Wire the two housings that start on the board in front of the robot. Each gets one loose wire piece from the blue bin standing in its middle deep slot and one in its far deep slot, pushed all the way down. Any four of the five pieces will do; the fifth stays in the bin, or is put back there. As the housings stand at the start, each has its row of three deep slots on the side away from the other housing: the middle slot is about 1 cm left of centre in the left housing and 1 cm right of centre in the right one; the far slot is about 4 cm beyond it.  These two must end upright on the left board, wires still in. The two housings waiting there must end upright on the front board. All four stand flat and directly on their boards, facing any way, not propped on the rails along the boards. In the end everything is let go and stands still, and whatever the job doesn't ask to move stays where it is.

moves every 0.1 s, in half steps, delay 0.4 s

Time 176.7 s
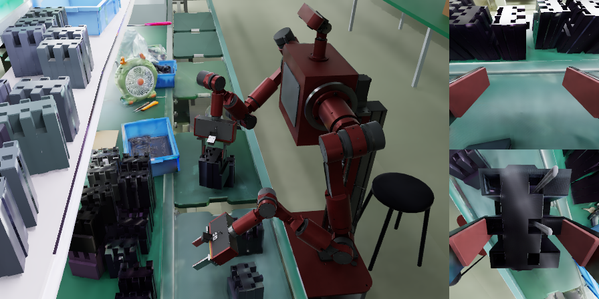C534 R492734567495598480403500524077e525720625 L475759471423563493491501600091e598756475

R558576442500474498490
R549570453500478500490
R529556473500488500490
R516542486500494500490
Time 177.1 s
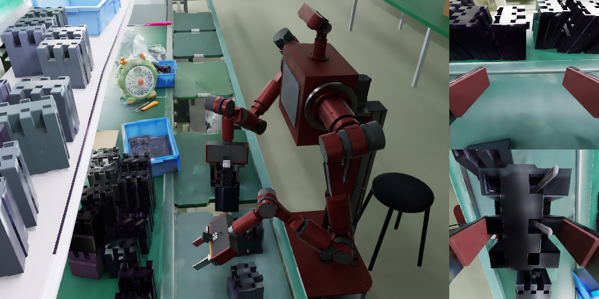C534 R506751550500598480400500501077e535724622 L475759471423563493491501600091e598756475

R505530494
R502520498
R500512500
R500506500
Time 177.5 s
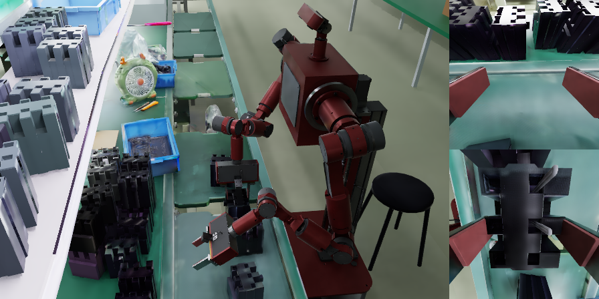C534 R512763543502598480401500490077e541726621 L475759471423563493491501600091e598756475

hold
hold
hold
hold
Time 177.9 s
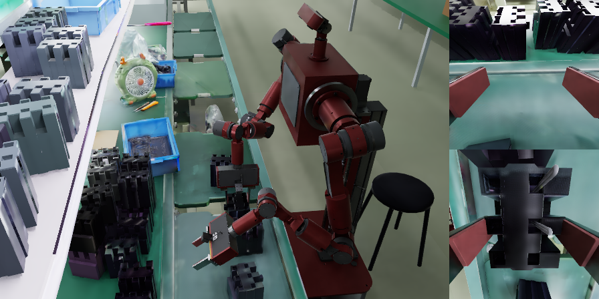C534 R513766543502598479401500489077e542727622 L475759471423563493491501600091e598756475

R500500500500500500515
R500500500500500500515
R500500500500500500509
hold
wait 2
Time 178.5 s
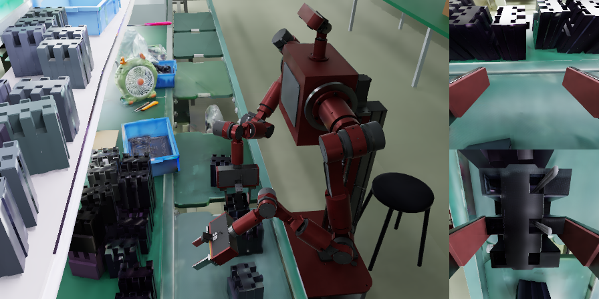C534 R513766543502598479401500489093e542727622 L475759471423563493491501600091e598756475

R500490500
R500480500
R498466504
R495452506500502500500
R481450526500508500460
R469454545500514500460
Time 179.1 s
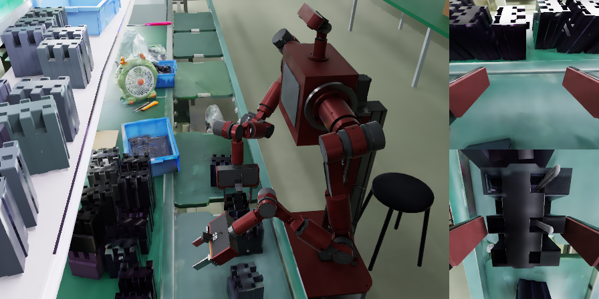C534 R513764543502598479401500489092e542727621 L475759471423563493491501600091e598756475

R452470571502522500462
R441482588502526498474
R431490599502530498492
R429496605504532500500
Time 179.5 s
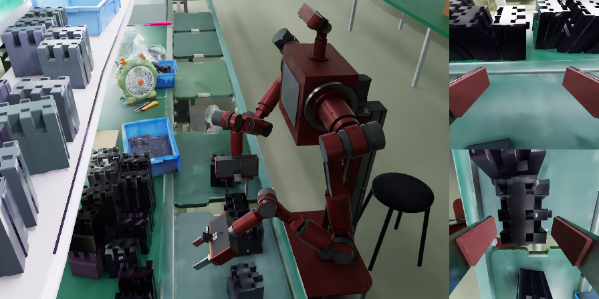C534 R510754548501598479400500494056e538726622 L475759471423563493491501600091e598756475

R429498605504532500500
R429496605504530498500
R428496609502532498500
R429496607502532500500
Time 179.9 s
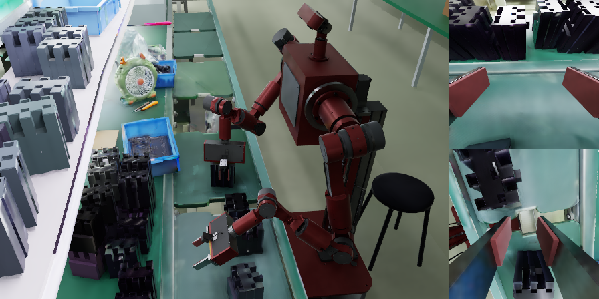C534 R495751568497598481401500516030e532729631 L475759471423563493491501600091e598756475

R429496607504532500500
R426494609504532500500
R429496607502530498500
R428498609502530498500
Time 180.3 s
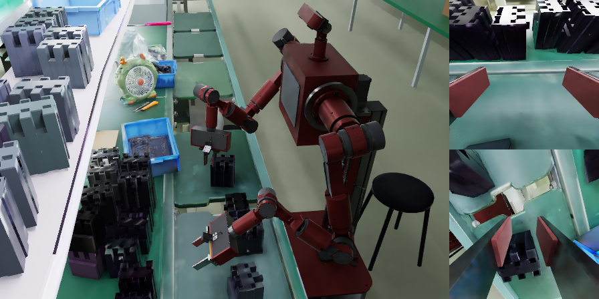C534 R481750591494599484408501539030e524732642 L475759471423563493491501600091e598756475

R429502607504530500500
R429506607504528500500
R429510607502526498500
R428512609502528498500
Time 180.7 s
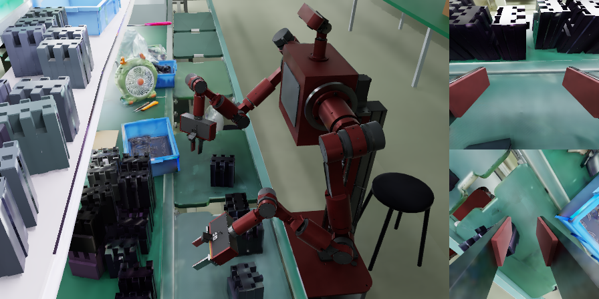C534 R465749614492599488419501559030e516732654 L475759471423563493491501600091e598756475

R431512607502526500500
R431512607502526500500
R429512607502526498500
R431512605504526498500
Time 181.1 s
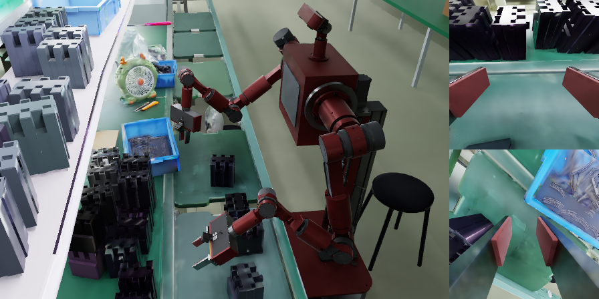C534 R450751637490599492433500574030e509731666 L475759471423563493491501600091e598756475

R429512607504526498500
R428512609502526498500
R431512605502526500500
R433514604502526500500
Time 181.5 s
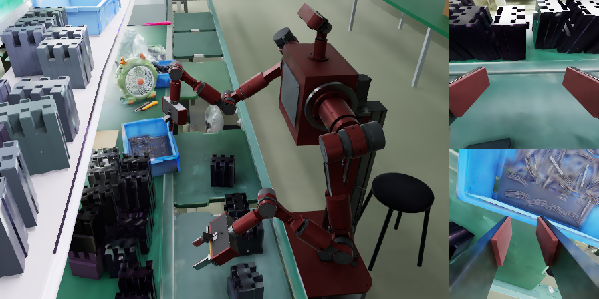C534 R435754660490599496449498586030e503727678 L475759471423563493491501600091e598756475

R439528584502520500500
R447540563502514498500
R458556538500510498500
R464570518
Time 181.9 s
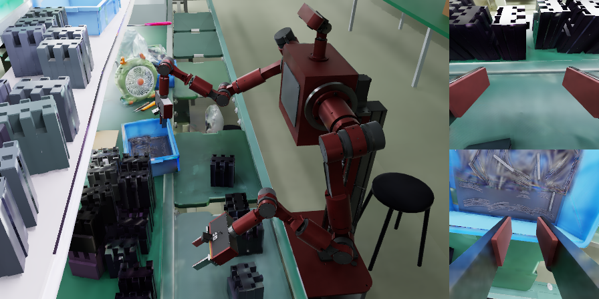C534 R420758682490600499466497594030e497720687 L475759471423563493491501600091e598756475

R473570507
R482562500
R486544499
R490526499
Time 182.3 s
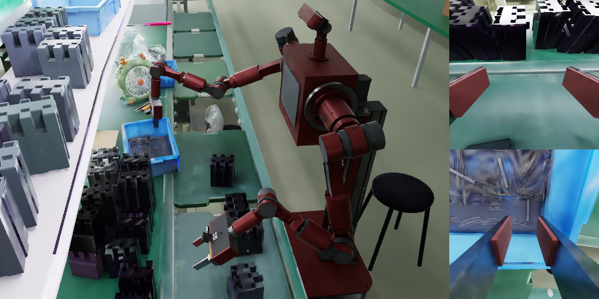C534 R410770691491600501473497596030e493714691 L475759471423563493491501600091e598756475

R494512499
hold
hold
hold
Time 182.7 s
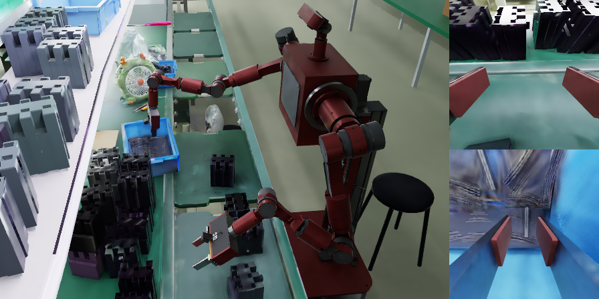C534 R406780691491600500473497596030e492713692 L475759471423563493491501600091e598756475

hold
R494510499502502500482
R486518501502500500482
R482522500500498500494
R480526500
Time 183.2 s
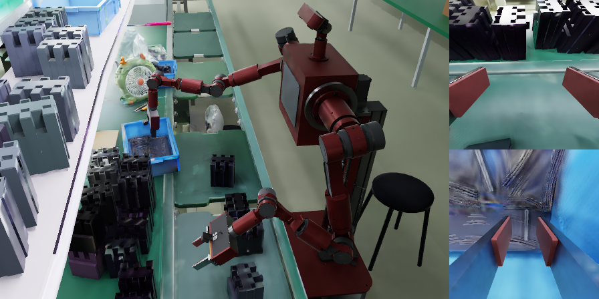C534 R406780691491600500473497596030e491712691 L475759471423563493491501600091e598756475

R486520499
R492510499
R498504500
hold
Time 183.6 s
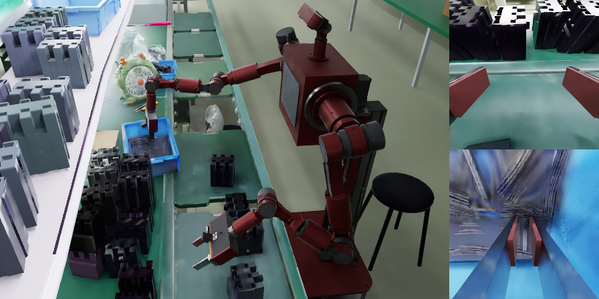C534 R403785691491600501473497596012e489708691 L475759471423563493491501600091e598756475

hold
hold
R500500500500500500488
R500500500500500500488
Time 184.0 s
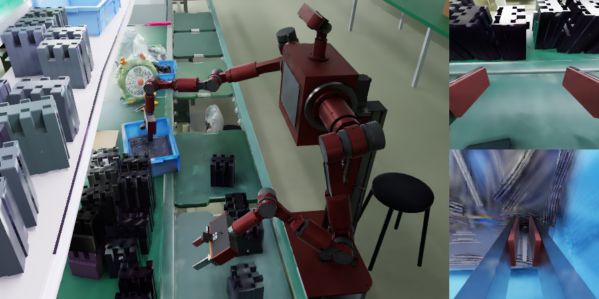C534 R402787691491600501473496596012e487705691 L475759471423563493491501600091e598756475

hold
hold
hold
hold
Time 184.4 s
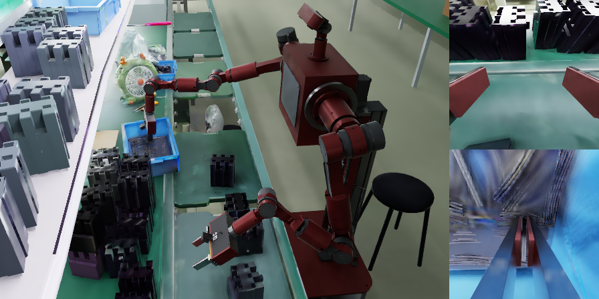C534 R402787691491600501473496596005e487705691 L475759471423563493491501600091e598756475

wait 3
R502490500
R502478500
R512454501498498504496
R518430502495494508496
R530414497493490511496
R539398496490488515496
R552408479486484523496
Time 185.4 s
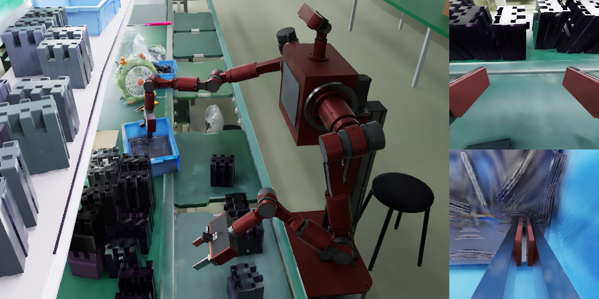C534 R402780691489599501473496596004e489709692 L475759471423563493491501600091e598756475

R558416462481480530496
R570436441476478534496
R578448424474478540496
R583454416471476543496
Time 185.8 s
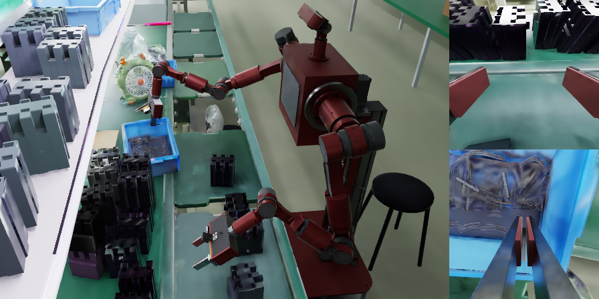C534 R410760689477597491464500593004e499721693 L475759471423563493491501600091e598756475

R584454412469476545496
R586454410469476545496
R586456410470476541496
R588466409468472535496
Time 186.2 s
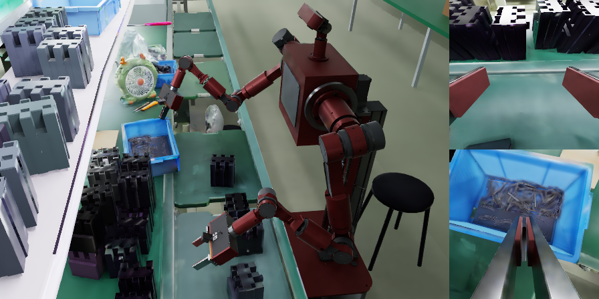C534 R426746675453582468447504585005e518738691 L475759471423563493491501600091e598756475

R588470409466468533496
R588480409465462525496
R592488405464458518496
R592492405464454516496
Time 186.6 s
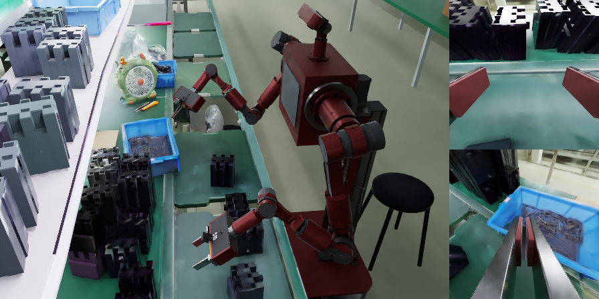C534 R444736655440554441431502572005e541750684 L475759471423563493491501600091e598756475

R592496405464450514496
R590498407465450512496e528502483
R588498411467452511496e518500482
R576504425473460509496
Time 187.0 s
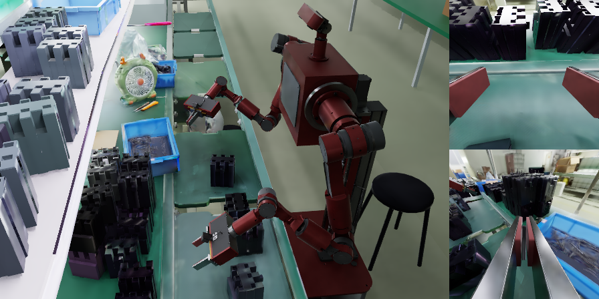C534 R463732635457526414411504546005e557753676 L475759471423563493491501600091e598756475

R561510440477468508496
R540516462485480505496
R524518480494490501496
R513514491
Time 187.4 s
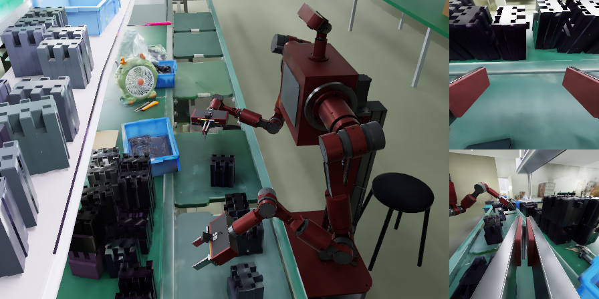C534 R481732616489501401401502511005e562754671 L475759471423563493491501600091e598756475

R504510498
R500506500
hold
hold
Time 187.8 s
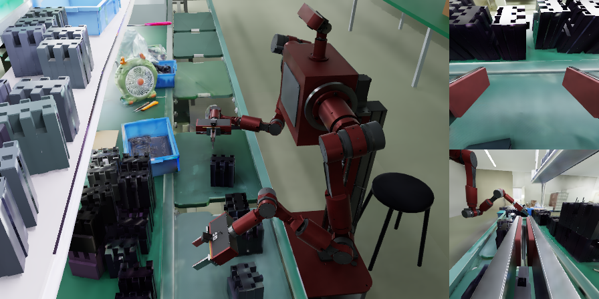C534 R488735611499494400400500501004e563753668 L475759471423563493491501600091e598756475

hold
R502512500
R500524500504500500496
R500534498508500499496
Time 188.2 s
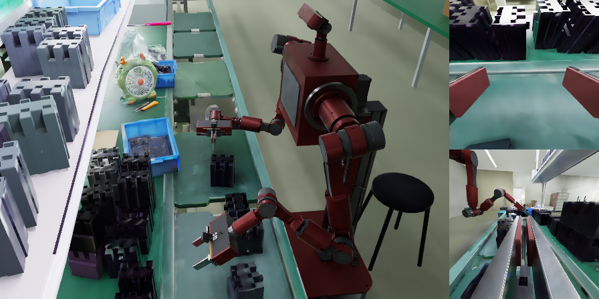C534 R488736611499494400400500501004e564754669 L475759471423563493491501600091e598756475

R500542498508500499496
R502540500
R500536500504500500496
R500530500
R500524500
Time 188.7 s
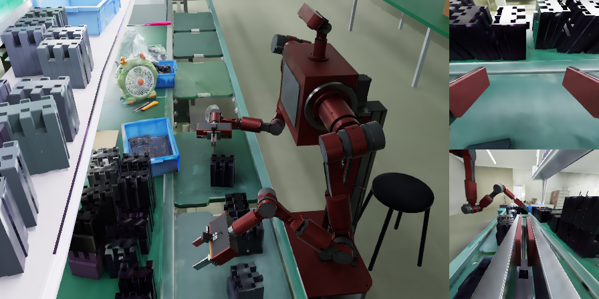C534 R488743610499498400400500501004e564754670 L475759471423563493491501600091e598756475

R500524500
R500526500
R500526500
R500526500
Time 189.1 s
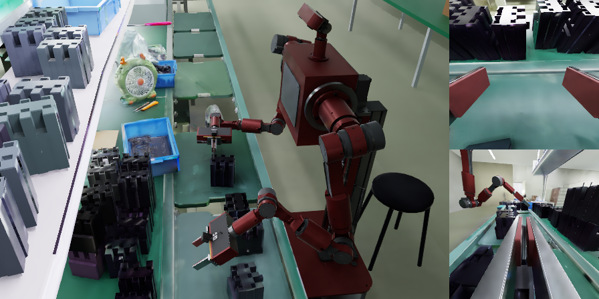C534 R488749610499499400400499501004e565754671 L475759471423563493491501600091e598756475

R500522500
R500518500
R500510500
hold
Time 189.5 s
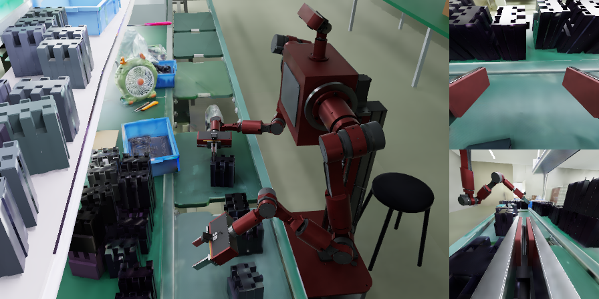C534 R488755610499499400400499501004e565754672 L475759471423563493491501600091e598756475

hold
hold
R500500500500500500514
R500500500500500500512
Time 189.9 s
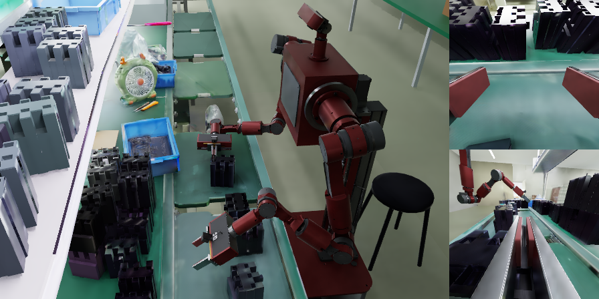C534 R488757610499499400400500501004e565754672 L475759471423563493491501600091e598756475

hold
hold
hold
hold
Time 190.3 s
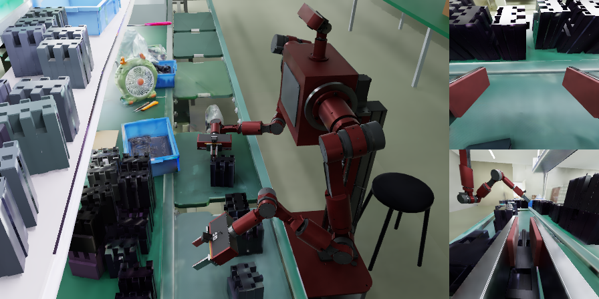C534 R488757610499499400400500501017e565754672 L475759471423563493491501600091e598756475

R502492504
R501484506
R488476517504504498500
R477470526510508497500
R451474541521516494514
R430476553529524491514
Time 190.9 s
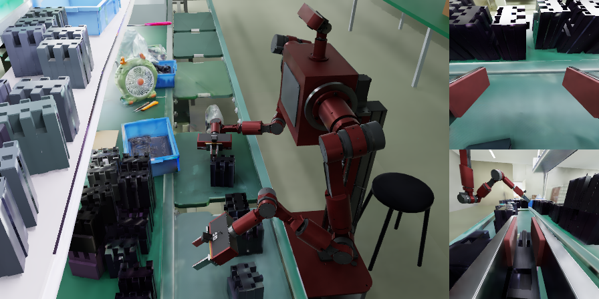C534 R488756611499500400400499501016e565754673 L475759471423563493491501600091e598756475

R411482563537532490500
R396490570543536490500
R388492575545538489500
R388492575545540489500
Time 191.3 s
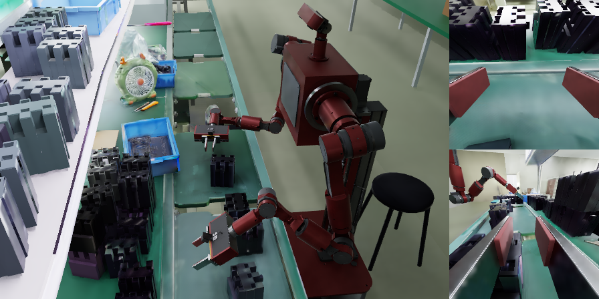C534 R479750619488514402401504513030e561754676 L475759471423563493491501600091e598756475

R390498573544538486500
R390502573540536484500
R392506573536532480500e396460531
R392512575533532477500e390450529
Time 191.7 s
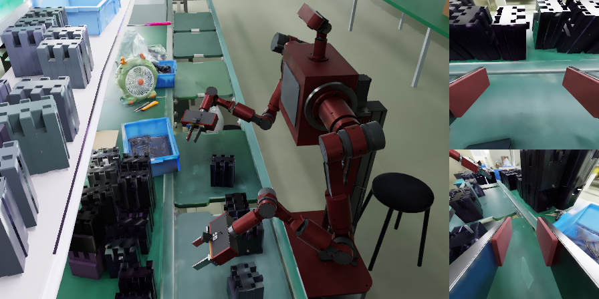C534 R456749635465547419410505542030e548752683 L475759471423563493491501600091e598756475

R389516577529532475500
R392518573527532473500
R394518571527532475500
R398520568525530474500
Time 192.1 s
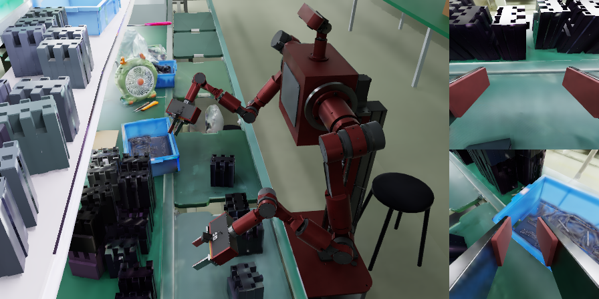C534 R432751650457572446424503565030e527743688 L475759471423563493491501600091e598756475

R410534557520524478500
R419540544516520484500
R439556526511512489500
R455568511507506495500
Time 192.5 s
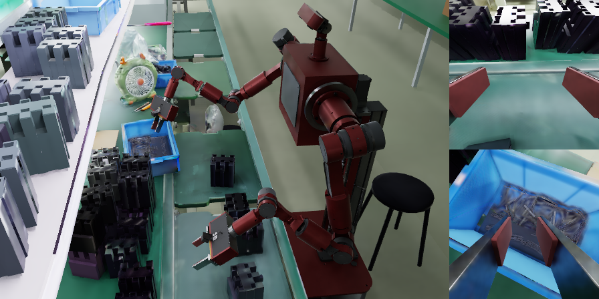C534 R410757665464589472442503582030e506730690 L475759471423563493491501600091e598756475

R470570503
R478566500
R486544499
R492526497
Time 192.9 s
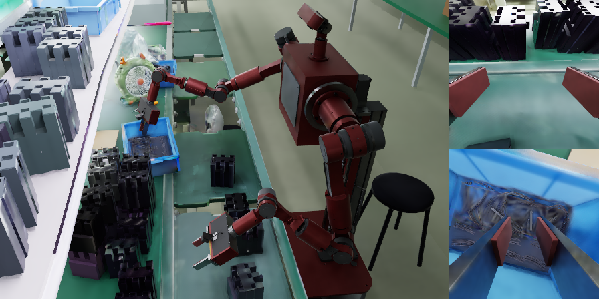C534 R396769672470594483451500587030e495718689 L475759471423563493491501600091e598756475

R494514499
hold
hold
hold
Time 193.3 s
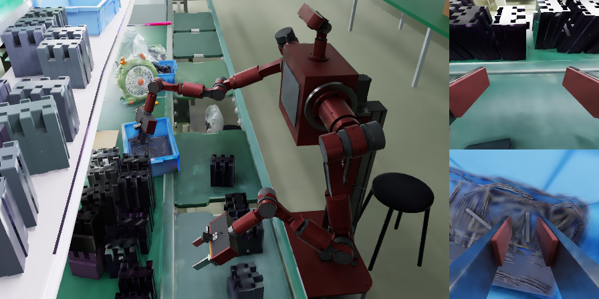C534 R393779673470594484452500588030e493715689 L475759471423563493491501600091e598756475

hold
R494510497500500500481
R486518497500498500481
R482524496500498500494
R482528496
